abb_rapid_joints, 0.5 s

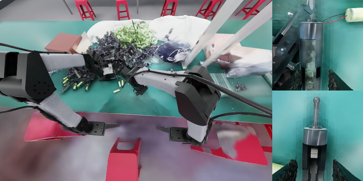R joints 51 125 92 -58 15 93, 285 -22 28, 19 -18 -96, -67 -74 1, 42. L joints -1 113 72 -41 20 72, 373 245 26, 10 -35 -93, -96 -26 -1, 32. Camera 48 -14 563, 39 5 -92, 6 -100 -3
T_ROB_R: MoveAbsJ [51.2,124.8,91.8,-57.9,15.0,93.2], vmax, fine, tool0;
T_ROB_R: g_MoveTo 42.4;
T_ROB_L: MoveAbsJ [-0.9,113.0,71.5,-41.1,19.6,72.0], vmax, fine, tool0;
T_ROB_L: g_MoveTo 31.6;

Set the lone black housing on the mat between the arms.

T_ROB_R: MoveAbsJ [50.8,127.2,93.0,-58.2,14.9,94.3], vmax, fine, tool0;
T_ROB_R: g_MoveTo 42.3;
T_ROB_L: MoveAbsJ [-0.1,115.3,72.3,-40.9,19.2,73.0], vmax, fine, tool0;
T_ROB_L: g_MoveTo 31.0;
